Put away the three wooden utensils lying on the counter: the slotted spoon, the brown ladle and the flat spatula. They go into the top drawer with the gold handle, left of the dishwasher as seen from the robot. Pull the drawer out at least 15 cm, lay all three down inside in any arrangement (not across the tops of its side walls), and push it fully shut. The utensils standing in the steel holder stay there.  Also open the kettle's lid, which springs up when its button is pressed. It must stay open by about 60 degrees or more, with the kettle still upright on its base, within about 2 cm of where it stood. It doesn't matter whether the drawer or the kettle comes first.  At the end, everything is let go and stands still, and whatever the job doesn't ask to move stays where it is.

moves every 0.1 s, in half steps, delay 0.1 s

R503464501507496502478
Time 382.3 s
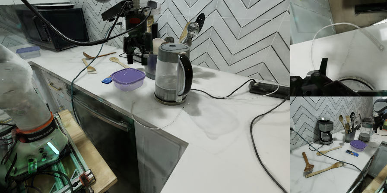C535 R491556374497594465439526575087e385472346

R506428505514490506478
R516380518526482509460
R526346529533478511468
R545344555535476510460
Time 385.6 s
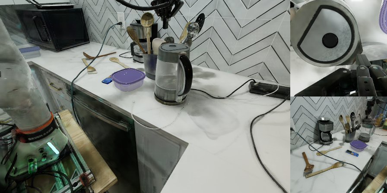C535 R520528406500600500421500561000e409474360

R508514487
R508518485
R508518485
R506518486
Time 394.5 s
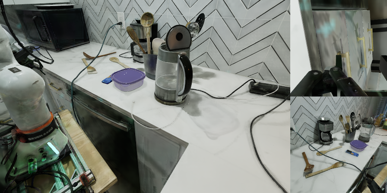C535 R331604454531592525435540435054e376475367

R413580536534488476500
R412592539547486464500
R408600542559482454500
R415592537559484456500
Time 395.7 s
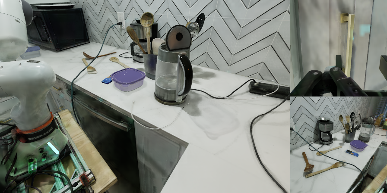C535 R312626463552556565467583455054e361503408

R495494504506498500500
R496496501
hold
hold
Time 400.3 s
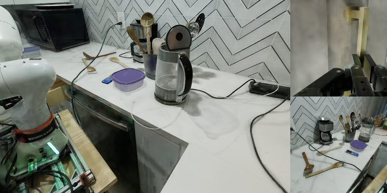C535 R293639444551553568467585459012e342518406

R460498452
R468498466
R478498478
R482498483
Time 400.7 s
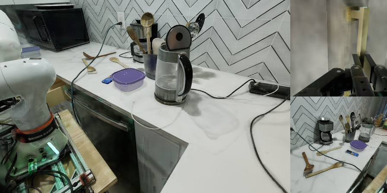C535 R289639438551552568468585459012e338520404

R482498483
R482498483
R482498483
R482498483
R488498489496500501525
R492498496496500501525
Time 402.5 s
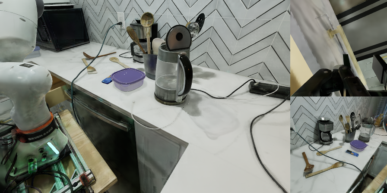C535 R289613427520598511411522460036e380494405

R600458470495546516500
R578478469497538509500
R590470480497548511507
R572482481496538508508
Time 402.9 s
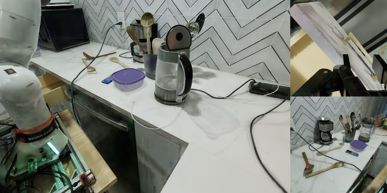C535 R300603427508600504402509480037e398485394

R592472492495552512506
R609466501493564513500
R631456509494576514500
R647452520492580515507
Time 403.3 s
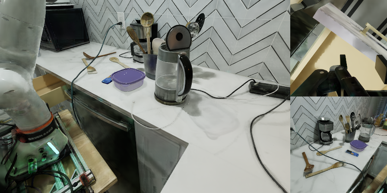C535 R314597432504600505400504507044e412483386

R657452526493582513507
R661454531494584508506
R660458533495584506500
R659464538496584501500
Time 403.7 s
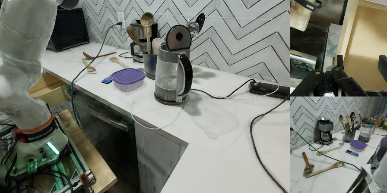C535 R338588443499600503413498549051e431486374

R658468542496584499500
R659472550497584497500
R657472559496584495500
R657476566496584493500
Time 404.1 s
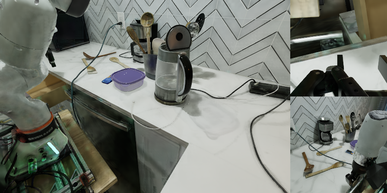C535 R363582453498600504442496581051e440489362

R656482568494584494500
R656490574493584492500
R653496577491584490500
R649502581490582488500
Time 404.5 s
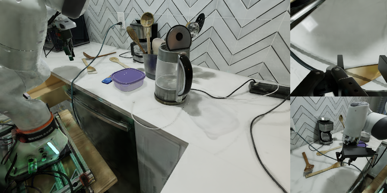C535 R389578467499600506481494598051e440489357

R644506582488582487500
R635512587488582487500
R629514595489580487500
R622518600491576484500
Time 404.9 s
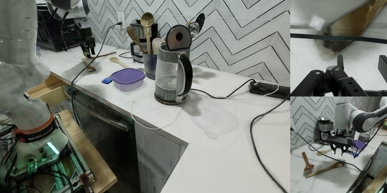C535 R414580479502600501523499597051e434486364

R618516601490574482500
R606516596491570484500
R595520587490566488500
R581526577487560493500
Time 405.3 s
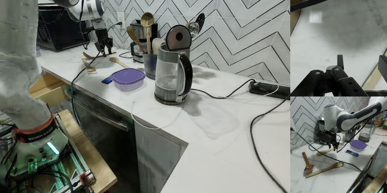C535 R435584494510599497556497583051e428487381

R572538574487554498500
R553544563488544502500
R541544556489536504500
R517532539490524503500
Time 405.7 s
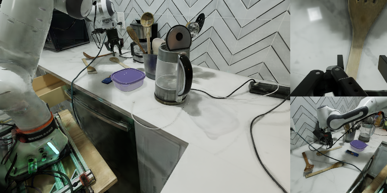C535 R449588504512599490576497565051e431496393

R499516523493514504500
R485504513494506502500
R482496504
R483494499
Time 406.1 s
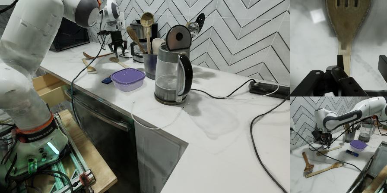C535 R452592508510599488580499560051e433502399

R482496497
R485498499
R489500499
R496502499
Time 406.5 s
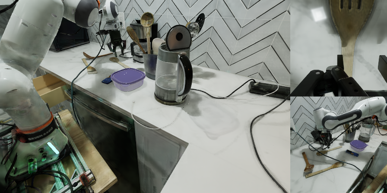C535 R450591508510598486581500559051e432503400

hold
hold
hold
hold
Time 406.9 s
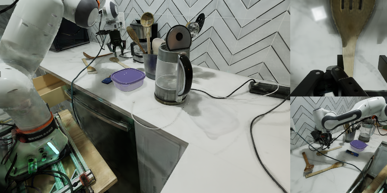C535 R450591507511598486581500559051e432503400

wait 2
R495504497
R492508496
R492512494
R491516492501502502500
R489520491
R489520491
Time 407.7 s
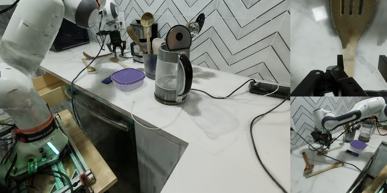C535 R450592507510598485581501559051e432503401

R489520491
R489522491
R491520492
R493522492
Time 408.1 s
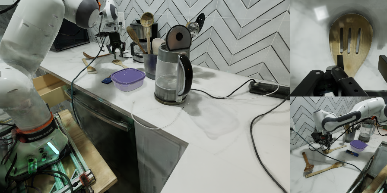C535 R449594506510598484581502559051e432503401

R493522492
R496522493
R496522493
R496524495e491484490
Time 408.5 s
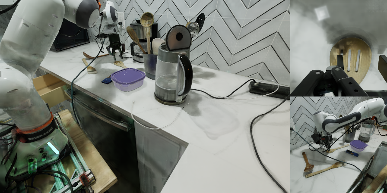C535 R448597506509598484581502558051e432504401

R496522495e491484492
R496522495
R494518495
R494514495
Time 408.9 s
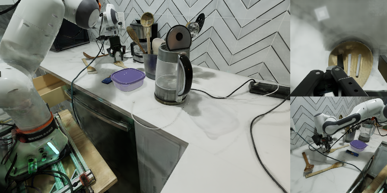C535 R448600506509598484581502558051e432504401

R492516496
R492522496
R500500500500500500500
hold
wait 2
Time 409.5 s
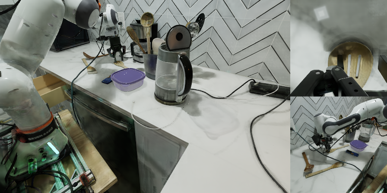C535 R449600506510598484581501558051e432504401

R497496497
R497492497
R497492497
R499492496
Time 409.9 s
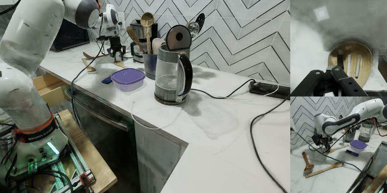C535 R449600506509598484582501558051e432504402

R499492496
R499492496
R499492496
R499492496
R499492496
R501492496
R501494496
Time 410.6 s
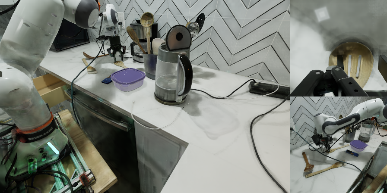C535 R448600506509598484582502557051e432504402

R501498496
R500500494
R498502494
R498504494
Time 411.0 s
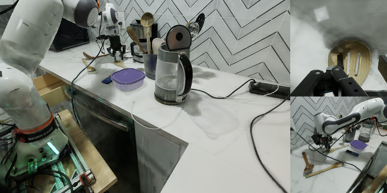C535 R449599506509598485581501558051e431503401

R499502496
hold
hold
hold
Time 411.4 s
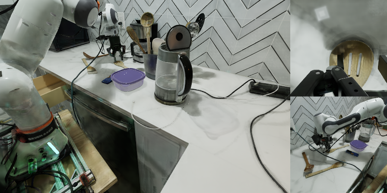C535 R448599506510598484581502558051e431503401

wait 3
R500480500
R500458500
R498456480501498497500
R497462463505496496500
R505474437505496494500
R512484419507494496500
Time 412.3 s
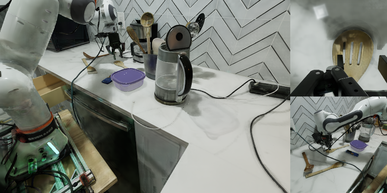C535 R448594503511598484581500559051e429499398

R532488414506496498500
R545488417506498500500
R550488434505498503500e481456445
R550490453504500505500e489472464
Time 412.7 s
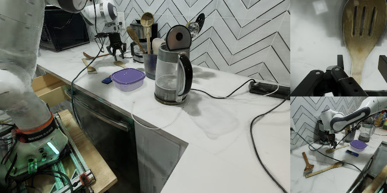C535 R454592491512598485581499559051e428491389

R531492478
R514496498
R499500509
R493502513504496501500
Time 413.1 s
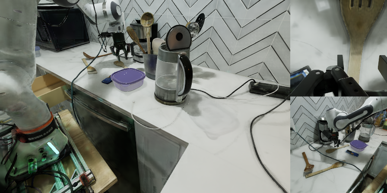C535 R460590485510598484581501558051e427488385

R494500514504496501500
R497500516506496500500
R496498514
R496500508
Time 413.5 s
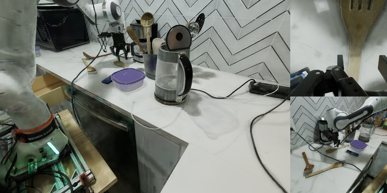C535 R460591486510598486581500559051e426488384

R497500503
hold
hold
hold
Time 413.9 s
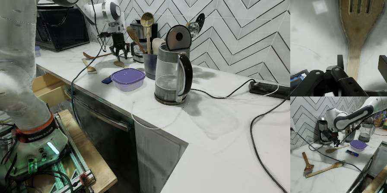C535 R459591486510599487580500560051e426488384

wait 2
R501506497
R503512495500502500500
R503514495
R503516495
R503518497500504500500
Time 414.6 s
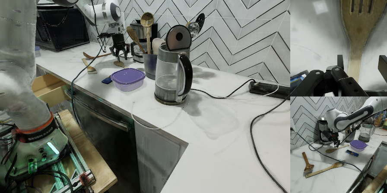C535 R459592486510599487580500560051e426488384

R503516497
R504520499
R506522498499506498500
R506522500499506498500
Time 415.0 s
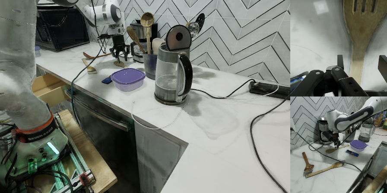C535 R459593485510599487580500560051e427488384

R507524502499506498500
R507526502499506498500
R506526505499506498500
R506528506501506497500
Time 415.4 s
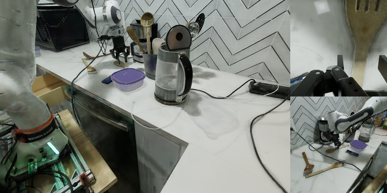C535 R459595484509599486580501560051e427488384

R505530509501506497500
R507530508501506497500
R507532508499506498500
R507532510499506496500
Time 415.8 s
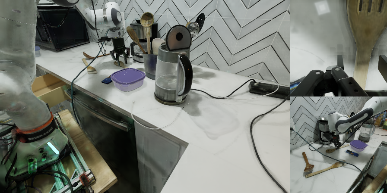C535 R459597483509599486580501559051e427488384

R508530512499506496500
R508530512501506496500
R511532513500504494500
R510534512500504494500
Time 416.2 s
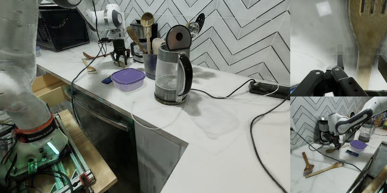C535 R458599483507599486581502559051e428489384

R510536512500504494500
R510536512498504494500
R511536513498504494500
R500500500500500500500
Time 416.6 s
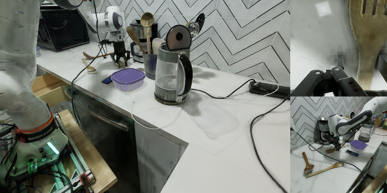C535 R459602483507599487581502559051e429489385

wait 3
R500496500
R500492500
R501492502
R500492500
R500494500
hold
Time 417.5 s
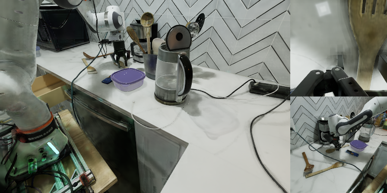C535 R459601483508599487581502559051e429489384

hold
hold
R500498500500500500460
R500498500500500500460
R500498500500500500460
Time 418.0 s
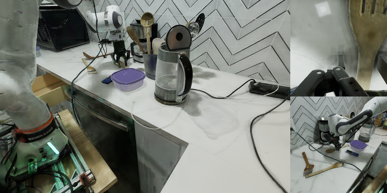C535 R459601483508599487581502559044e429489384

R500500500500500500461
R500500500498500501470
R500500500498500501475
R500500500498500501475
